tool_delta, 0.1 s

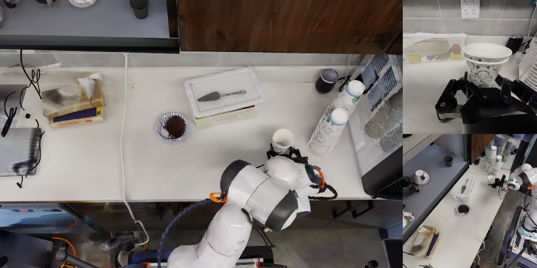R 344 1336 624, -9 24 97, 100 1 9, 76. Camera 1384, 0 89 45, 100 0 0

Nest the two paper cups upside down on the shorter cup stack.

R500500500500500500495
